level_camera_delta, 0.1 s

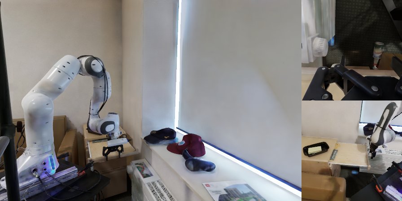R -270 573 1033, -1 100 1, -89 -1 -46, 86. Camera 531, 0 13 99, 100 -1 0

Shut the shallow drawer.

R490514522500501499501
